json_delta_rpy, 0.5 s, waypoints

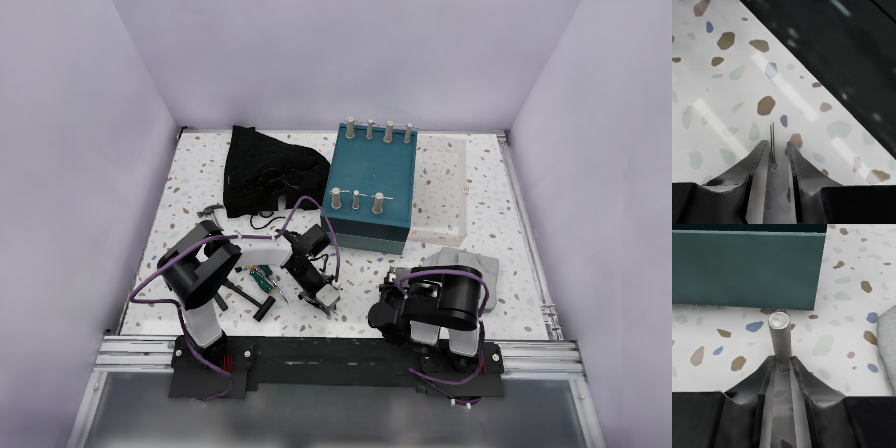R 210 -147 27, 99 -4 -13, -4 -100 -1, 13. L 115 16 19, -55 -60 -58, -74 67 0, 13. Camera -184 -15 979, 50 2 -87, 2 -100 -1

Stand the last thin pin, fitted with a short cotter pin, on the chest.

{"right": {"position": {"x": 0.1, "y": -0.1, "z": -0.1}, "rotation": {"roll": 0.3, "pitch": -0.2, "yaw": -0.1}, "grip": 0.00}, "left": {"position": {"x": 8.7, "y": 2.9, "z": -6.6}, "rotation": {"roll": 1.5, "pitch": -1.9, "yaw": 0.5}, "grip": 0.00}}
